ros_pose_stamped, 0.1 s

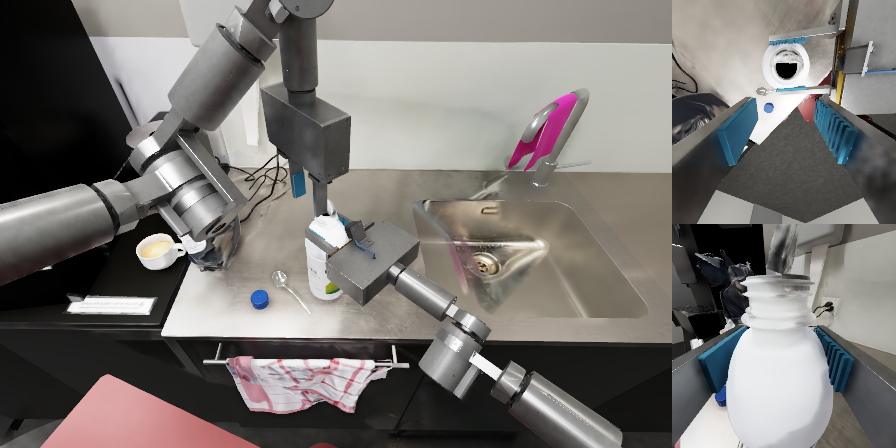R 449 196 197, 43 90 -9, 90 -43 0, 58. L 418 209 288, 0 -1 -100, -50 -86 1, 51. Base. Head 21 45. Camera 52 27 630, 67 24 -70, 35 -94 1
right_pose: {position: {x: 0.4488, y: 0.1957, z: 0.1974}, orientation: {x: -0.623, y: -0.395, z: -0.570, w: 0.361}}
right_gripper: {position: 0.0578}
left_pose: {position: {x: 0.4177, y: 0.2091, z: 0.2882}, orientation: {x: 0.966, y: -0.260, z: 0.000, w: 0.004}}
left_gripper: {position: 0.0506}
base: {forward: 0.0000, left: 0.0000, turn_left: 0.000}
head: {pan: 0.361, tilt: 0.778}

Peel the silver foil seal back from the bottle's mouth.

right_pose: {position: {x: 0.4493, y: 0.1950, z: 0.1939}, orientation: {x: -0.627, y: -0.394, z: -0.568, w: 0.360}}
right_gripper: {position: 0.0198}
left_pose: {position: {x: 0.4178, y: 0.2094, z: 0.2885}, orientation: {x: 0.966, y: -0.260, z: 0.000, w: 0.004}}
left_gripper: {position: 0.0492}
